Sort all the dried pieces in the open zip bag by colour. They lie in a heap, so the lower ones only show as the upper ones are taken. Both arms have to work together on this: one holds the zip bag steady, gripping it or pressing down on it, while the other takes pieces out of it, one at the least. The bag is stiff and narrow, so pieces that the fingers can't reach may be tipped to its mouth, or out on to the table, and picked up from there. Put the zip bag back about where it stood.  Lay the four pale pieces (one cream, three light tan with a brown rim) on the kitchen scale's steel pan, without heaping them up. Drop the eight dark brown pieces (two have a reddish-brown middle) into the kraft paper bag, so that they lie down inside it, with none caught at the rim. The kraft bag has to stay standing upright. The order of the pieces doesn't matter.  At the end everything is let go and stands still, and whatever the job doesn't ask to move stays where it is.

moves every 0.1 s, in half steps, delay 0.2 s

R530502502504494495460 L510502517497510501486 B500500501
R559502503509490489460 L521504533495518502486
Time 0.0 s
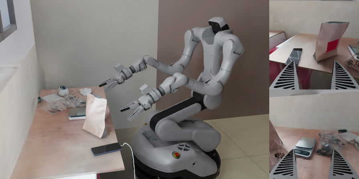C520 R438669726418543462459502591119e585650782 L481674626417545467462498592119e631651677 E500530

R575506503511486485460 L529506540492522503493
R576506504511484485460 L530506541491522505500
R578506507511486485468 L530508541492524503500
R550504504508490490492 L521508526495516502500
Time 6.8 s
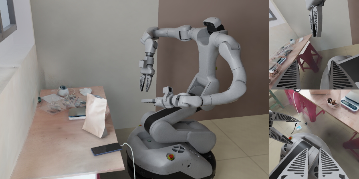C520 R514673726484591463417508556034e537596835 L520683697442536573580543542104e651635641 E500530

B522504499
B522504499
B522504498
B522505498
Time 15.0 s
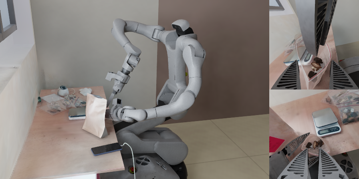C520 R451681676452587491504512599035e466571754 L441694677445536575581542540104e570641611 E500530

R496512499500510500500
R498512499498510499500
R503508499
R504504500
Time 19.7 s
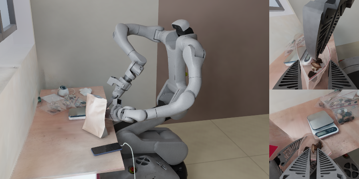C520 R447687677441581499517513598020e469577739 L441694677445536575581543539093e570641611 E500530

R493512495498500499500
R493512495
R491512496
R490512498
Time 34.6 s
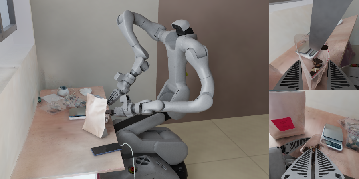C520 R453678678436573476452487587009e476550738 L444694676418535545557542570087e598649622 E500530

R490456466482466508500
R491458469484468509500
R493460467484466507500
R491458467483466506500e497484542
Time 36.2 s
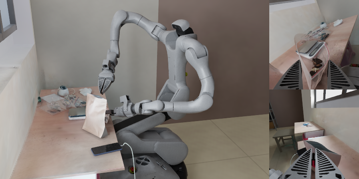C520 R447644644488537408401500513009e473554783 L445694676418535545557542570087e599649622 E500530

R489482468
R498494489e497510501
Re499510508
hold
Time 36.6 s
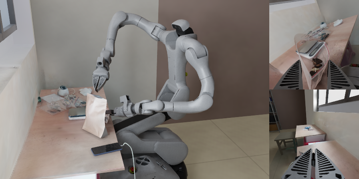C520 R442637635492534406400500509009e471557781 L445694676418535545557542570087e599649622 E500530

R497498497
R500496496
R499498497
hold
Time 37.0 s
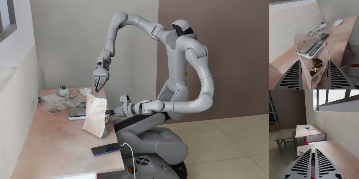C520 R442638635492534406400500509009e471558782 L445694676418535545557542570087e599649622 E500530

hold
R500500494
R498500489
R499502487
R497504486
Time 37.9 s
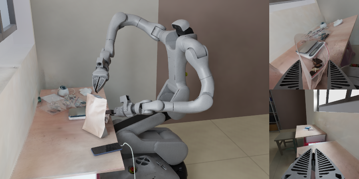C520 R442637631492534406400500508009e470559779 L445694676418535545557542570087e599649622 E500530

R497502503
hold
hold
hold
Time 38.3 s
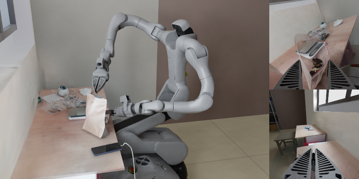C520 R442638631492534406400500509009e470560780 L445694676418535545557542570087e599649622 E500530

hold
R500500500500500500514
R500500500500500500512
R500500500500500500508
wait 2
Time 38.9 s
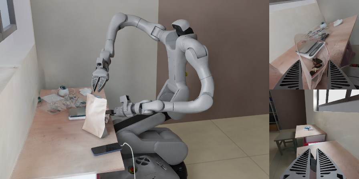C520 R442638631492534406400500509019e470560780 L445694676418535545557542570087e599649622 E500530

hold
hold
hold
L509476499
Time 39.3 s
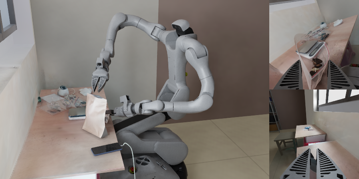C520 R442638631492534406400500509019e470560780 L445694676418535545557542570087e599649622 E500530

L520454497
R498500527508506497500 L514450514495502502500
R498498555516510493500 L502456533487504506500
R496492571518514492500 L482472542482506508500
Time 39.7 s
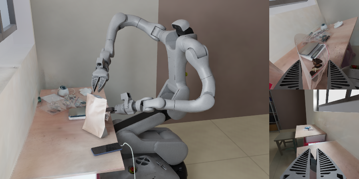C520 R442638632491535407400500509019e471559781 L446688675418535545557543570087e600649621 E500530

R495488573518516492500e538462564 L466482543479506509500
R496490571518516492500e538474564 L459486540479504509500
R496488571517516489500 L457486539479504509500
R497488574517516489500 L457486539479504509500
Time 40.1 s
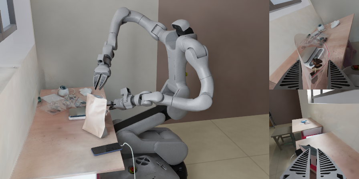C520 R442639646485548413402504519019e476551790 L443685684418536544557554562087e596649621 E500530

R497490574519516490500 L458488537481504510500
R496490571518516492500e538488547 L459488540481504510500
R497492574518514492500e534502550 L460490542481504510500
R499494575517516489500 L460490542480502512500
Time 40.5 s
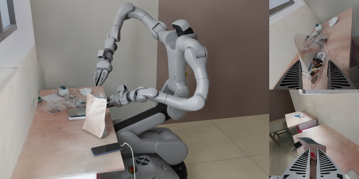C520 R441638661480560422405508530019e484545798 L436683694418537542556565552087e586651623 E500530

R500492545510510495500 L472492523488500508500
R501498548510508495500e518506524 L476494529489502506500
R501504565514512491500e520514531 L473498541486502508500
R502500574517514489500 L471498553486504509500
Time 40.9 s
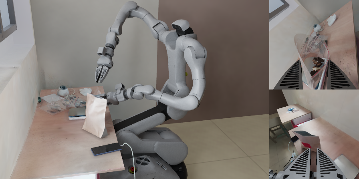C520 R440638673477569431408508539019e489544805 L431682702416537540553573543087e578653627 E500530

R500494545510510495500 L478496530491502507500
R496498548510510495500e514512520 L478496530491502507500
R501508565512512492500e514520525 L476498544488502508500
R502506574514512491500 L472498556486504509500
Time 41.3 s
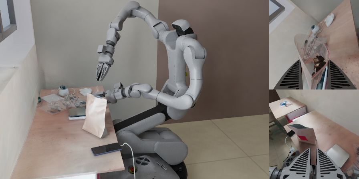C520 R440639685475576440412508547019e493545809 L427683710416536540550579536087e571653631 E500530

R499502547509508493500 L479496533491502507500
R496502548508508495500e508518514 L477496532491502507500
R501510565514512492500e507526520 L476500544486502508500
R502508572514514492500 L473498554486502509500
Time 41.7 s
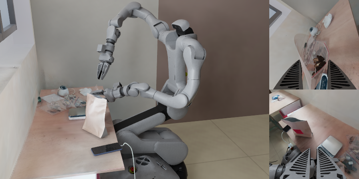C520 R440641697475582449416508553019e495547812 L423683720415535539547583529087e565653635 E500530

R502504544508508495500 L479494533491502507500
R502506546507506494500 L485496527491502507500
R502512563511510494500e507526516 L486498531487502510500
R502514574512512492500e506532517 L487500538487502510500
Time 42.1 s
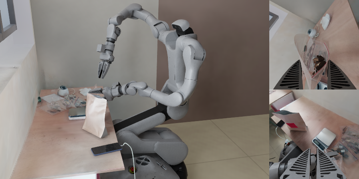C520 R440642709475587457420507560019e497550815 L420684728414534538544587521087e559653641 E500530

R505508543507506494500 L489498522491500507500
R504512545507506494500 L493498519491502507500
R502516561509510493500 L494498521487502510500
R502518572512512492500 L494500528487502510500
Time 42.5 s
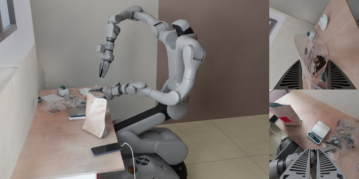C520 R439645720476591465424505565019e498554817 L418685735413532538539591514087e555652645 E500530

R502508544508506497500e503522508 L494498517491500507500
R502510546508506497500e503526510 L494498517491500507500
R506518556507508492500 L493500523487502510500
R505522571510510491500 L495500530487504510500
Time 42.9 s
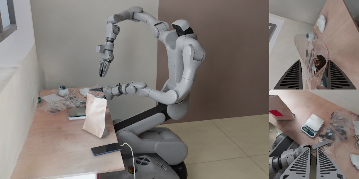C520 R439647732477594473428502569019e500556819 L418685739412530537535594507087e553652648 E500530

R502510544507506494500 L494498517493502508500
R502510544508506497500 L494496517490500509500
R504514557508508495500 L495500524482502512500
R504508540506506496500 L496498522484502513500
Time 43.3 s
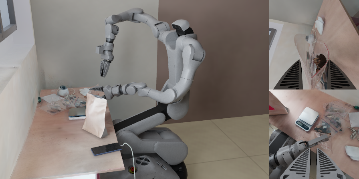C520 R439651743480596480432500573019e501558821 L417686744411527537529596500087e550651651 E500530

R500500511 L496496511487500512500
L499496504487498512500
R503500499 L499496502485498511500
R505502498 L498496499485500511500e487494506
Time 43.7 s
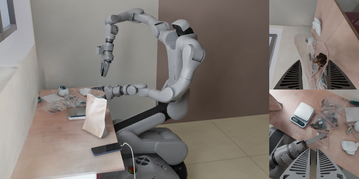C520 R439652750481597484434499575019e502559821 L418687748409524535522597490087e548650655 E500530

R505502498 L498496499487500512500
R503502499 L495494490486498514500
R503500499 L499496487487498512500
L499496485490500509500
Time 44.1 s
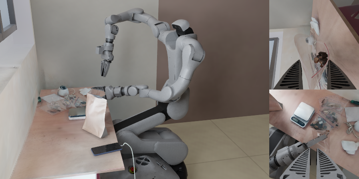C520 R439652750481597484434499575019e502559821 L418687749408520533515597480087e547650656 E500530

L498496482491500507500
L499496480491500507500
L499494480493500508500
L500496477493500506500
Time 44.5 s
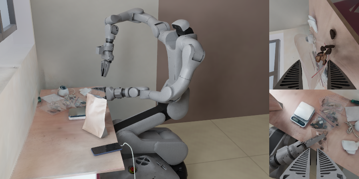C520 R440652750481597484434499575019e502558821 L418687747407518532510596474087e547650656 E500530

L501494475493500506500
L501494475493498508500
L502496473493498508500
L502496473493500506500
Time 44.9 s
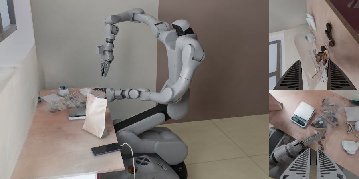C520 R440652750481597484434499575019e502558821 L419687742406516531506595470087e548650653 E500530

L504496474493500506500
L503494475493500506500
L503494475493500506500
L504492474493500506500
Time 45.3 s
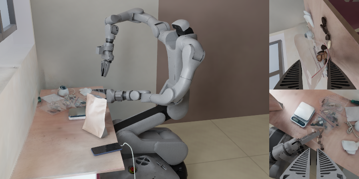C520 R440652750481597484434499575019e502558821 L419687738406514530503594466087e549650649 E500530

L504492474493500506500
L504492474493500506500
L506492474493500506500
L506492474493500506500
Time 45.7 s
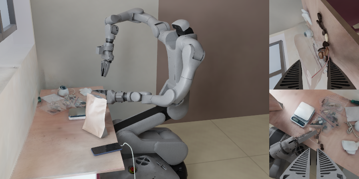C520 R440652750481597484434499575019e502558821 L420687733405512530500593462087e550650646 E500530

L506492474495500507500
L506492474495498507500
L507492477493498506500
L509494478493500506500
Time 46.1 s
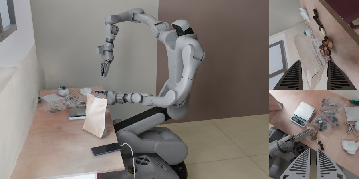C520 R440652750481597484434499575019e502558821 L421686728405510529497591459087e551650642 E500530

L509494476493500506500
L510492474491500507500
L513490473490500509500
L513492473490500509500
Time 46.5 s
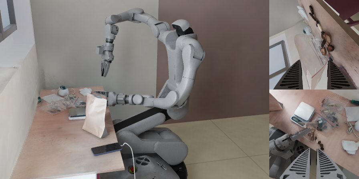C520 R440652750481597484434499575019e502558821 L423686724405508529494589455087e553650639 E500530

L512490475490500509500
L513490477490500509500
L512490479490500509500
L512490479490500509500
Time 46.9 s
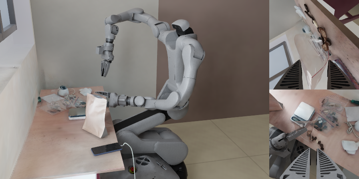C520 R440652750481597484434499575019e502558821 L425685719404505529489585449087e555650635 E500530

L514490482490500509500
L514490480490500509500
L514488480489500511500
L509492487493500508500
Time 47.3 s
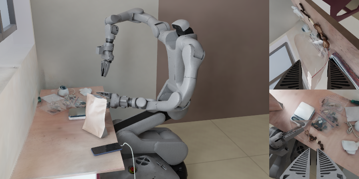C520 R440652750481597484434499575019e502558821 L428684716404502528485581443087e556649632 E500530

L509494488493500506500
L511494489491500507500
L511492487491498507500
L505496491494498504500
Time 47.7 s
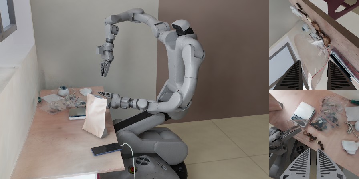C520 R440652750481597484434499575019e502558821 L430682713404499529481577439087e557649631 E500530

L505498491496500505500
L508496490493500506500
L509494488491500507500
L508496490494500504500
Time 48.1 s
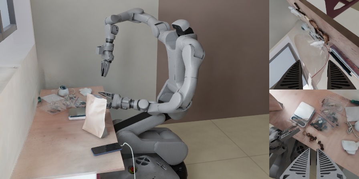C520 R440652750481597484434499575019e502558821 L431682711404496528478574436087e558649630 E500530

L503498493
L501496496
L502494501
L502494501
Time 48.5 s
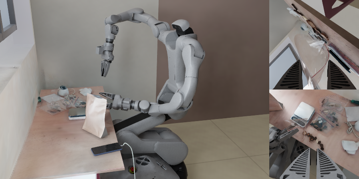C520 R440652750481597484434499575019e502558821 L432682710404496529477571434086e559649629 E500530

L502494501
L500496500
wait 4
L505492487500506494500
L511486476499512487500
L513490462505516476500
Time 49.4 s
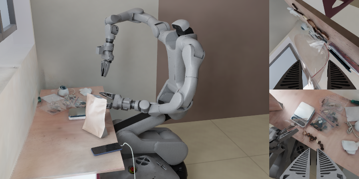C520 R440652750481597484434499575019e502558821 L432681710404495529476571434086e559648627 E500530

L512492458512518470500
L506492462519512473500
L503498469523506474500
R500526500 L502504477527504474500
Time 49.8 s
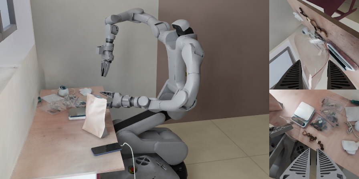C520 R440652750481597484434499575019e502559821 L435679703408509539483579441086e561638611 E500530

R500550500 L502502479527504474500
R502572501 L500502483524504477500
R503578499 L501502485521504480500
R506576500 L501502487518502481500
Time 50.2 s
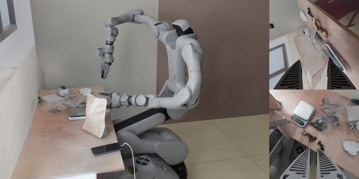C520 R439658750480597484434499575019e501561822 L435679698411518543498590458086e563632604 E500530

R509576499 L501500487517502483500
R507580498 L501500487520502482500
R507578498e494544500 L501500487520502482500
R509572499e494542498 L501500485521504480500
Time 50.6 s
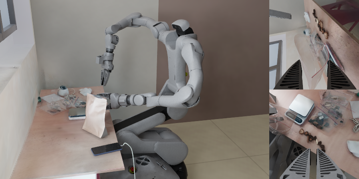C520 R438672750480597485434498575019e501568822 L434680695415523546510595470086e564627600 E500530

R508570501 L500500483525504475500
R506544500 L499500476527502474500
R503516499 L499502476527502474500
L501506475527502474500
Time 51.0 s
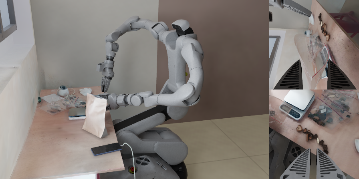C520 R440685750481597485434499575019e500574822 L435680692420528552525596486086e565622597 E500530

R496498499 L503504475527502474500
R496498499 L509504476526502471500
R496498499 L513504473526502471500
L515504472527502474500
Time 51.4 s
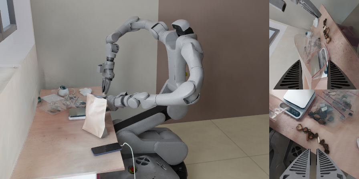C520 R440686750481597485434499575019e500574822 L436682688426533559543590504086e565618594 E500530

L517506472527502474500
L517506472525502473500
L517504472525502473500
L517502472527500474500
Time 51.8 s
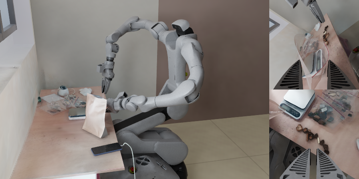C520 R440686750481597484434499575019e500574822 L439684683434535567561577520086e565616593 E500530

L515502472528500472500
L515510473528502472500
L513516477527502474500
L505510487517500485500
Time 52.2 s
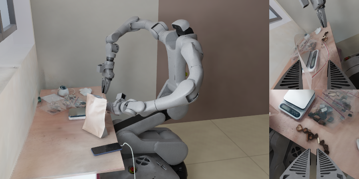C520 R440686750481597484434499575019e500574822 L443685678442534574575558532086e563616593 E500530

L497510497506500496500
L493512502
L493516502
L495514502
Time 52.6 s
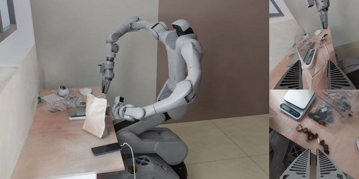C520 R440686750481597484434499575019e500574822 L444689675445533577580548536086e561618595 E500530

L497512503503500499500
Re500510500 L499510502
Re500510500 L497510501
R503504503 L497510501
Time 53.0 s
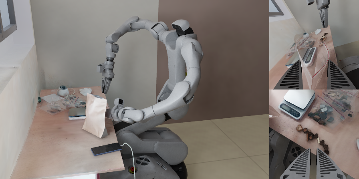C520 R439686749481597484434499575019e500574822 L443692675445533577580547537086e558620597 E500530

L499508504
L501504503
hold
hold
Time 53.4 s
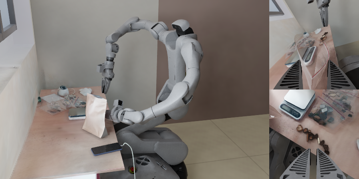C520 R439686749481597484434499575019e500575822 L442694675445532577580547537086e557621598 E500530

hold
hold
hold
hold
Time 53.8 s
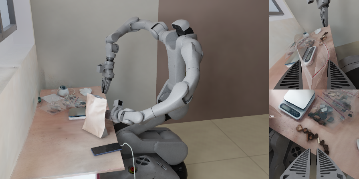C520 R439686750481597484434499575019e500575822 L443694675445532577580547537086e557621598 E500530

hold
R499504487501492498534 L500500500501500498518
R495510474503484497534 L500500500501500498518
R489518462508474497519 L509490482502500501512
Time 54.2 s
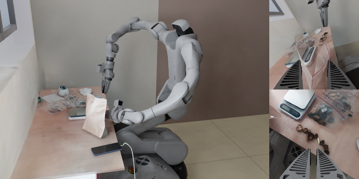C520 R440686749482597484433500574027e498574821 L443694675446532577580547537089e557621598 E500530

R490522453510468495500 L521480463
R491524456510468495500 L534474446
R494524461508472495500 L539470444
R493518467506478496500 L537472450
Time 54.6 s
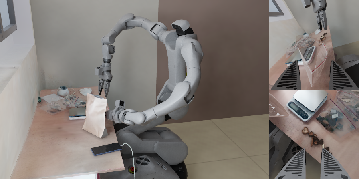C520 R438688741487598485421499561052e488567812 L446692671446532578581546537102e560619596 E500530

R492516465506478496500 L540470453
R492516460506476496500 L544466453
R493516463505476498500 L543468455
R494516466505478498500 L543468461
